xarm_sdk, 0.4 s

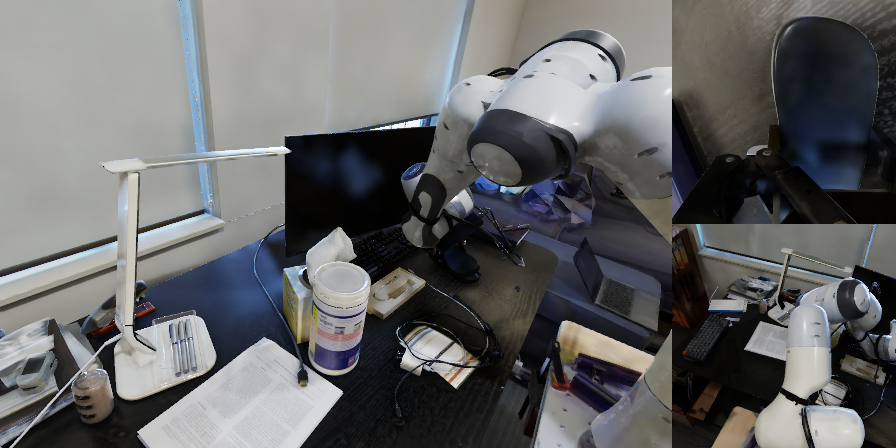R 437 -383 57, -33 -49 -81, 44 68 -59, 66. Camera 235 553 596, 50 -73 -47, -80 -60 8
arm.set_servo_cartesian([437.0, -383.3, 56.8, -144.1, -0.6, 146.7])
arm.set_gripper_position(630)

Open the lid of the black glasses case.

arm.set_servo_cartesian([444.2, -390.4, 66.8, -127.5, 0.0, 146.1])
arm.set_gripper_position(249)
